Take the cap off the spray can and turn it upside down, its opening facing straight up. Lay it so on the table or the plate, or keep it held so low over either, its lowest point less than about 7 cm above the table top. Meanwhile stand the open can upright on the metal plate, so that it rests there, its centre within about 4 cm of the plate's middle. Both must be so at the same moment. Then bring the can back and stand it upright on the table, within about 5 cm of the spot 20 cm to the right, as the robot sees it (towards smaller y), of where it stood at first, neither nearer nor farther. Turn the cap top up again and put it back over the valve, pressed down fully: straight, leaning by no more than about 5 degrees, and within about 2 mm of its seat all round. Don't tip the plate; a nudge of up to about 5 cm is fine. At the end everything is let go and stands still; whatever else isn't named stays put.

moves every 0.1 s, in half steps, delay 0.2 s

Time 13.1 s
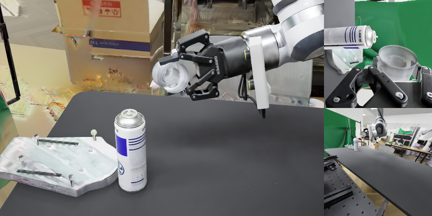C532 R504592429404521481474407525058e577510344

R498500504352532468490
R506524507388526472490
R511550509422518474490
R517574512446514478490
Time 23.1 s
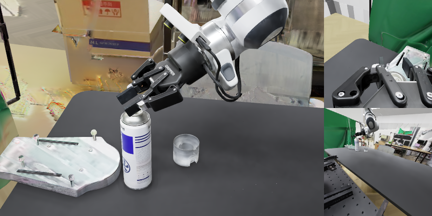C532 R486599414417544467462498593027e559502339

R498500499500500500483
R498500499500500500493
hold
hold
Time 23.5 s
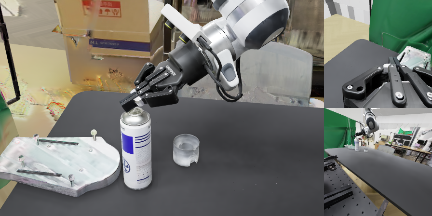C532 R486599414417544467462498593000e559502339

hold
R517502512500500500540
R536504522500500500540
R562508538500500500540
R579514548500498500540
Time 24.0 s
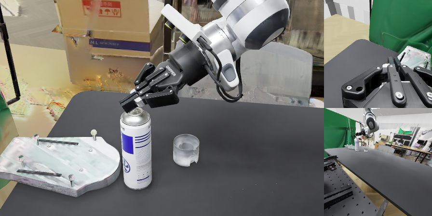C532 R487599415416544467463498593012e560502339

R570516544500496500540
R570534544497494501540
R563548541497494501540
R557554538497494501536
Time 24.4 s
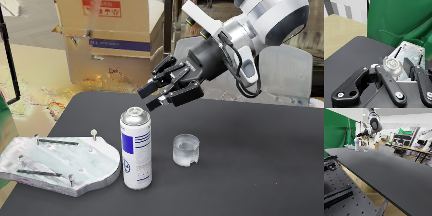C532 R497598420415544470466498594049e563504341

R550558535500492500527
R542556529500492500518
R533550525502490501508
R526544520502490501500
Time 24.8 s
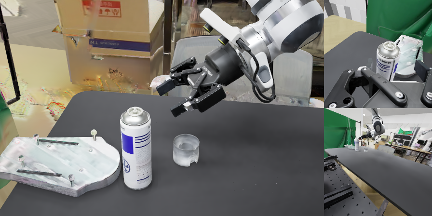C532 R505604424415543470467500594085e566509344

R523540517502490501500
R520534515503492499500
R519530513503492499500
R517530510503492499500
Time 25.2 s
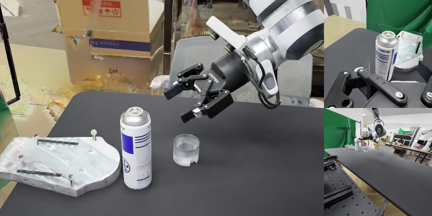C532 R508609426415542469466501594085e568513347

R517530510503492499500
R517532510502492501500
R516530507502490501500
R515524506502490501500
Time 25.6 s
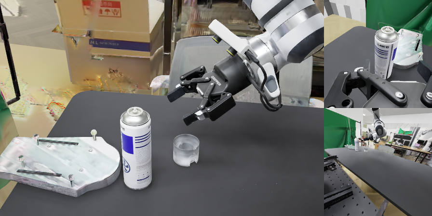C532 R509610426415542470467501594085e568515347

R513520506503490499500
R510518507503492499500
R508516506503492499500
R507516503503492499500
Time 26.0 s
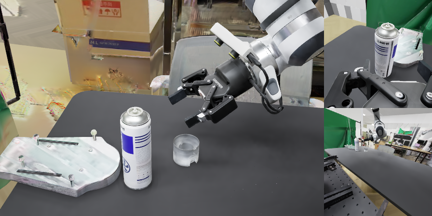C532 R510612427415542469466501594085e568517348

R507514505503494499500
R504510506
R502504505
hold
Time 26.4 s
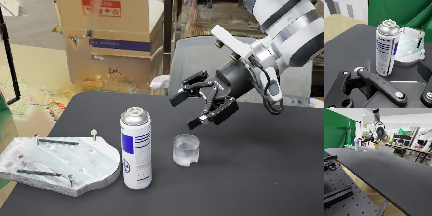C532 R511614427416542467464500593085e569518349

hold
hold
hold
hold
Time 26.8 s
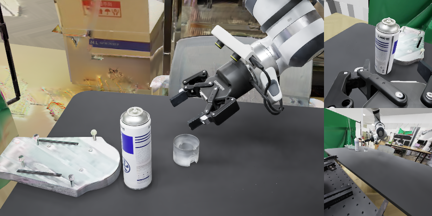C532 R511614428416543467463500593085e569520350

hold
hold
hold
hold
hold
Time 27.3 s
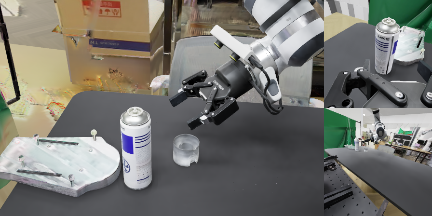C532 R511614427416543467463500593085e568519350

R481502489
R462506481
R437512470
R416516463
R427512472
R423510471
R423508471503506503500
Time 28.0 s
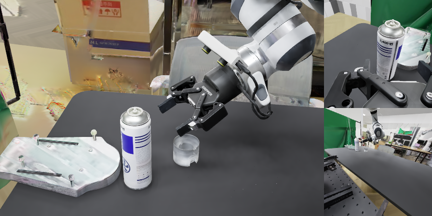C532 R502616423417543464460501592085e564519349

R429506473503508503500
R433504475503508503500
R449502482502508501500
R462498487502508501500
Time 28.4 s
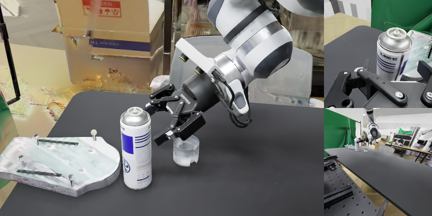C532 R491618419417543464460501592085e560517348

R478496495501508503500
R487494499501508503500
R492494503501508503500
R494494504503508503500
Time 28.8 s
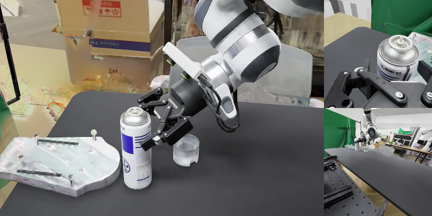C532 R487619417418543463460501592085e558516348

R494494504503508503500
R494494504503508503500
R493496501501506503460
R494496499501504503460
R498496499499502502460
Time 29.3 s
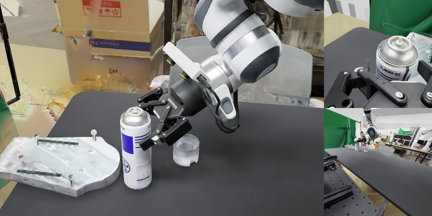C532 R487619417417543466462500592082e558515347

R500498500500502500460
R504480502500502500460
R506460501500500500460
R509430500499500502460
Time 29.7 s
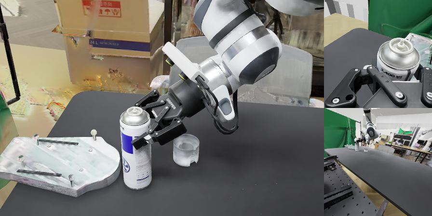C532 R486618417416543467463500593061e559514347

R509406500499500502460
R511394496
R510392491
R507410488493498501490
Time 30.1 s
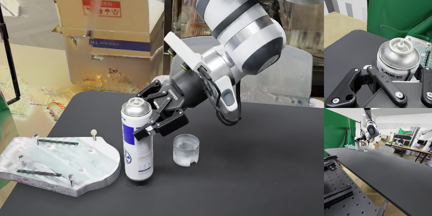C532 R487610418416544468463497593061e559509344

R506432485493498501490
R504458486491498500490
R503476488491498500490
R502484490491498500490
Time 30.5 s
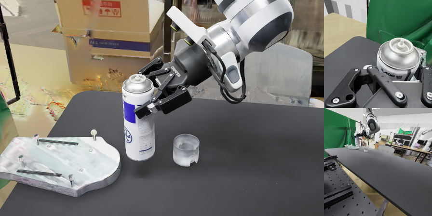C532 R488600418416544469464496593061e560504340

R503486493491498500490
R502484495491498500490
R502484496493498501490
R503484499493498501490
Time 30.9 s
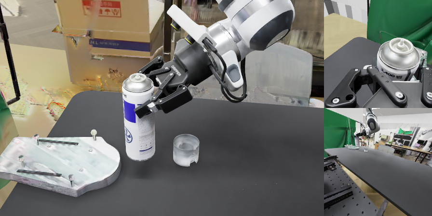C532 R488600417416544468464498593061e560503340

R502488501
R501494503
R500500504
R500502504
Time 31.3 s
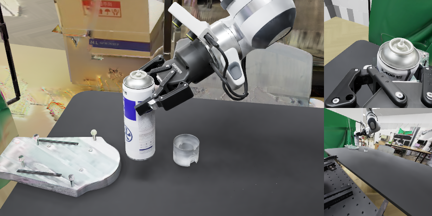C532 R489597416415542467464500593061e560502339

R498504504
R499506502
R499508502
R499508502
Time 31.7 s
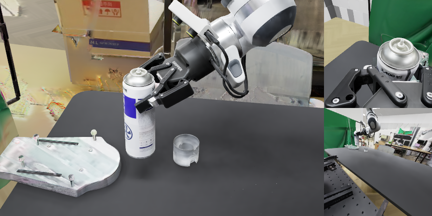C532 R489597416416542467463500593061e561502339

R499506502
R497506501
R497502501
hold
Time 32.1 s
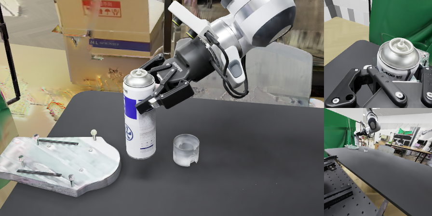C532 R489598416416542466463500593061e561503340

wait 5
R477500507501502498490
R452500516501504498490
R425502526501508498490
R406506535503512499490
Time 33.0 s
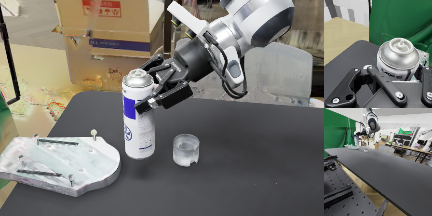C532 R487597416416542466463500593061e560504340

R404508539502514501490
R403508542502514501490
R404508545502516501490
R405506548502516501490
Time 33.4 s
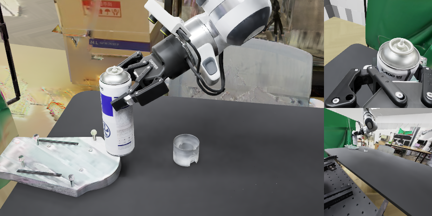C532 R474597419416543468465500594061e556505341

R402506549501516503490
R401506550499516502490
R403506551499516502490
R403516551499516502490
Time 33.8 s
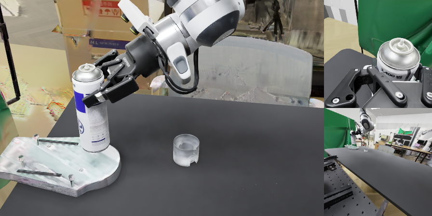C532 R461597423414543472469500595061e550509343

R406524548501516503490
R429524541501514503490
R449538536501512503490
R464546532501512503490
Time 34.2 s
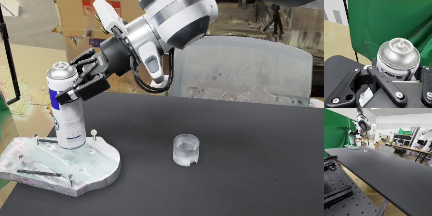C532 R448599427414543475472500596061e546515345

R476540531501512503490
R482540525501510503490
R486536522501508503490
R487534519503508503490
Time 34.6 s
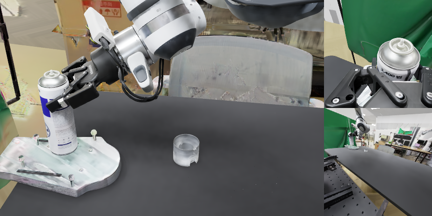C532 R445605429413543476474501597061e543520347

R487530519504508502490
R488526517504508502490
R486522516505506502490
R487522514505506502490
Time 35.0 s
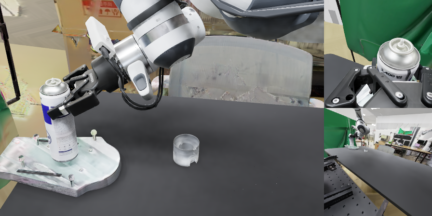C532 R445609429413543476475502597061e543523348

R489520515505506502490
R489520515505506502490
R489514515507506503490
R489510515507506503490
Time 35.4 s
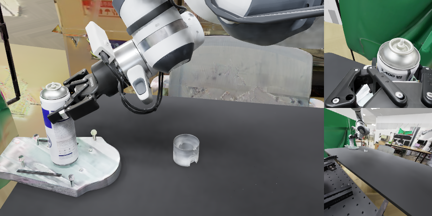C532 R445612429413543476475503597061e543524348

R489506515507506503490
R490506513507506503490
R490506513507506503490
R490506513505506502490
R491506509505504502490
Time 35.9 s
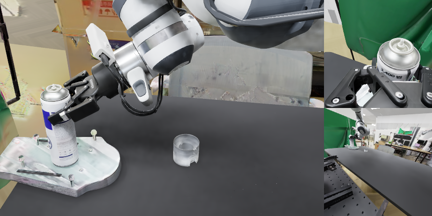C532 R445612430413543477476502597061e542525349

R494504504
R499502502502502501517
R504502502500500500517
R504502500500500500517
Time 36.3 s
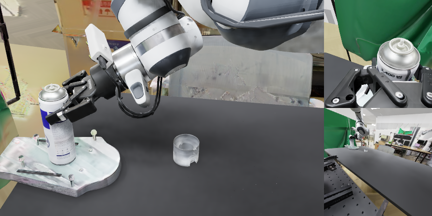C532 R443613431412542480477500597061e542526349

R504504500501500498511
R505504498
R505504498
R505504498
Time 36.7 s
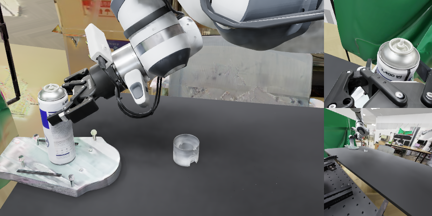C532 R443613431412542480478499597078e542526349

R505504498
R505502498
R503502497
R502502496
R502502495
R502502495
R502502496
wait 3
R501498498500500500460
R499498497500500500460
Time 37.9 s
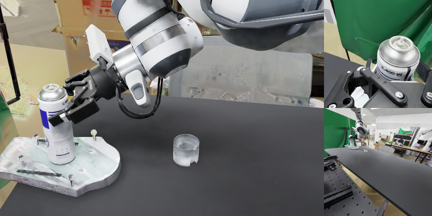C532 R444613431412543480478499597078e542526349

R499498497500500500460
R499498497500500500460
R499474497500500500460
R501448498500500500460
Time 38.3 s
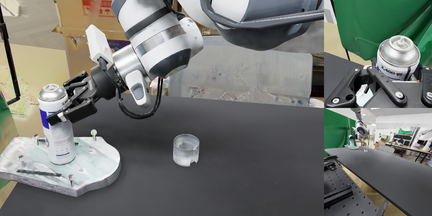C532 R444613431412543480478499597061e542525348

R513424495500498500460
R526404490
R555410480496496498490
R579426469494494499490
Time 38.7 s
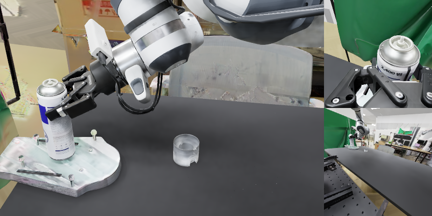C532 R444607432412543481478497597061e543521347

R578446467491494500490
R587466462491492500490
R588478458493492501490
R593484453497490503490
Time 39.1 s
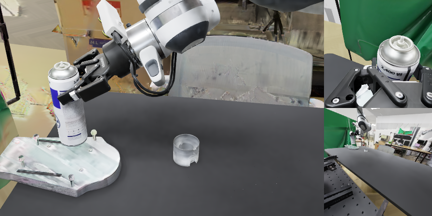C532 R454600430413544480477498597061e547513344

R569484463497492503490
R571480463497490503490
R573478462498490504490
R584478458498488504490
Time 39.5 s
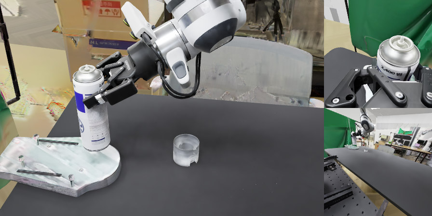C532 R466601426413544477474500597061e552509343

R565478467498492504490
R569478467498492504490
R574478465498490504490
R583478460498490504490
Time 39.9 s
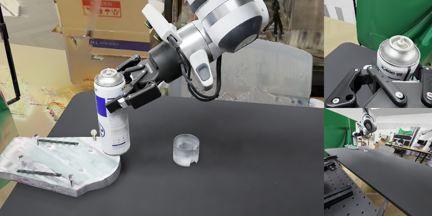C532 R477601422414544475472499596061e556505341

R564478469498492504490
R568476469498492504490
R574478467498490504490
R584478463498488504490
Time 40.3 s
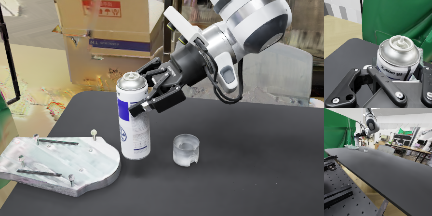C532 R488601419415544473469499595061e560503340

R565478472498492504490
R568478471498492504490
R570478470498492504490
R582480464498490504490
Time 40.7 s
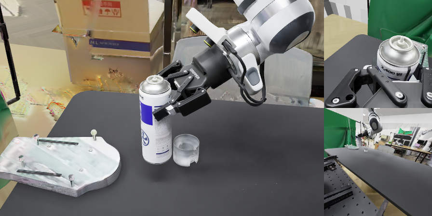C532 R499601415415544470467499594061e564501338

R562478473498492504490
R569478473498492504490
R572478471498490504490
R583480467498490504490
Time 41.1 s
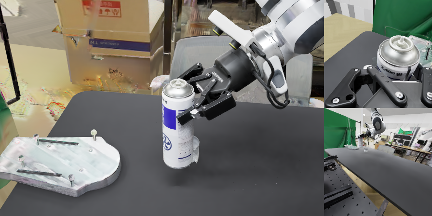C532 R510601412416544468464500593061e567499337

R564480474498492504490
R567484473498492504490
R571488472498490504490
R565490472498490504490
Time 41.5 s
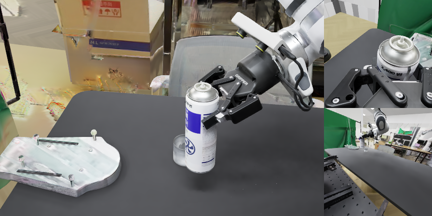C532 R521601408417544466462500592061e571499336

R561506477498492504490
R553520480498492504490
R535542485498494505490
R519560491498494505490
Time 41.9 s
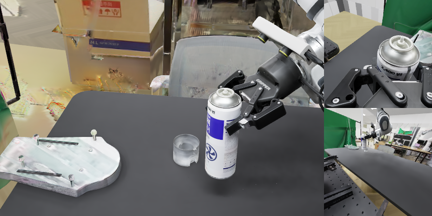C532 R530603405418545464460500591061e573499336

R507566499498494505490
R503568503498496504490
R501556512
R501544518
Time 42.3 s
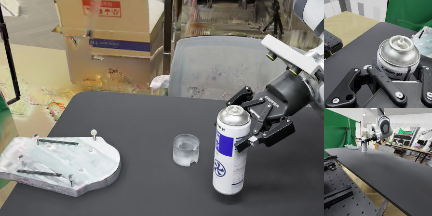C532 R533612402418543463458500591061e575502339

R499526522
R498516523
R498508523
R498502523
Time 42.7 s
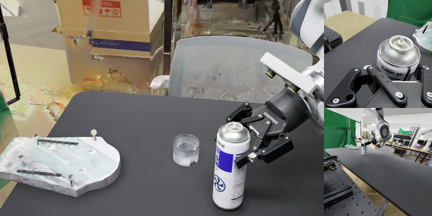C532 R533618401418543462458500591061e575505341

R499500522
R497500521
R497500521
R497500521
R497500516
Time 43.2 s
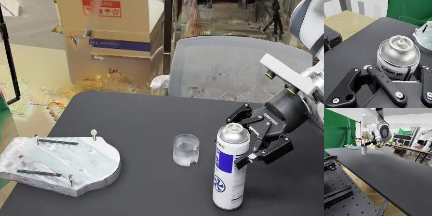C532 R533618401418544463458500591061e575506342

R497500512
R500498504497498503524
R503496499497498503524
R503496497496498500524
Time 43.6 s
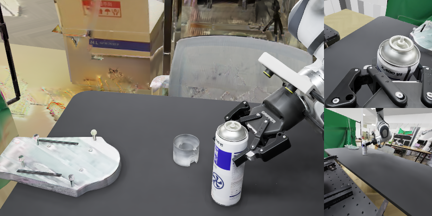C532 R533619404418544463458498591061e575508343

R506498496496500498517
R524498506496500498508
R540498513
R561498529
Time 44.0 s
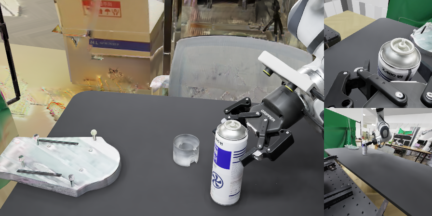C532 R533618404418543461457499590085e576509343

R578500541500504500500
R570510555499510502500
R557520564499514502500
R521534575497522503500
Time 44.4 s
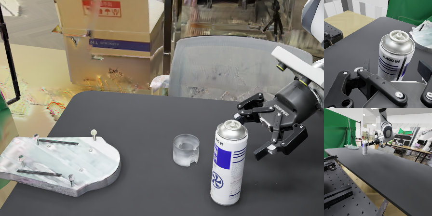C532 R543617409418543462458499591085e580512344

R489546585496528505500
R473540576497526507500
R461548579499530506500
R457548582500532504500
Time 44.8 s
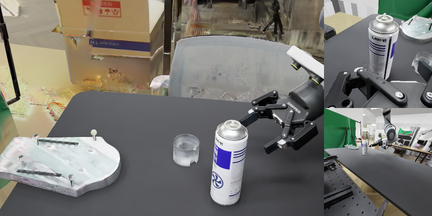C532 R546621417414540470467500594085e583519347

R457546582500534504500
R467534564499526502500
R470530557499524502500
R474528554499522502500
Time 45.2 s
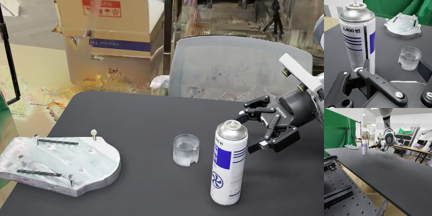C532 R541627426409537480479500598085e583525349

R475526552502522501500
R477526547500520500500
R480524541500518500500
R485520535500516500500
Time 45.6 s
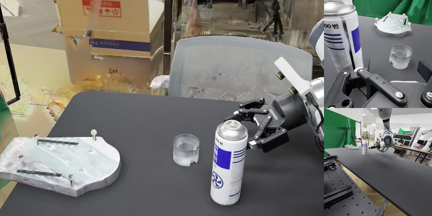C532 R538629431407536487486500599085e583528351

R485520533500514500500
R485518533501514498500
R485518533501514498500
R484518532501514498500
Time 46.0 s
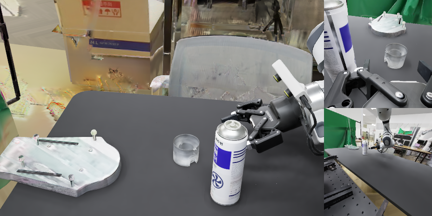C532 R537631434407535490490500599085e583529351

R486516527501512498500
R488514521499510497500
R492514518499510497500
R493512516499510497500
